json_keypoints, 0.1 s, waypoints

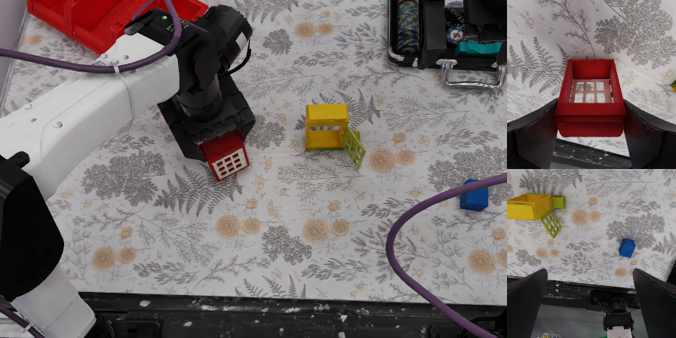R 331 -209 262, 31 8 -95, 6 -100 -7, 90. L 303 110 87, 16 7 -99, 48 -88 1, 64. Camera 7 -2 705, 37 8 -92, 2 -100 -8
{"right": {"points": [292.8, -219.3, 375.0, 327.1, -154.3, 265.2, 334.1, -264.3, 257.9]}, "left": {"points": [284.3, 101.5, 205.4, 323.1, 73.6, 87.6, 282.8, 147.1, 86.8]}}

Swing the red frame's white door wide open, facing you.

{"right": {"points": [291.9, -219.0, 374.8, 326.7, -153.7, 265.3, 333.8, -264.0, 257.7]}, "left": {"points": [277.0, 105.3, 229.7, 322.2, 74.8, 115.5, 283.6, 145.4, 109.8]}}
